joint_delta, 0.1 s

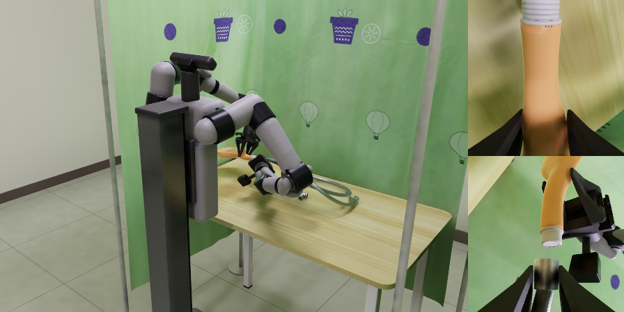R joints -13 48 -65 -115 -103 30 7, 406 24 142, 75 66 5, -43 44 79, 23. L joints -80 19 -97 -49 28 -7 -84, 445 142 122, -46 -7 -89, -83 38 40, 38. Camera -1067 -1057 823, 72 60 -34, 64 -77 0

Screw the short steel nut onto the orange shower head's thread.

R502491496498492501490477 L500500500500500500500462
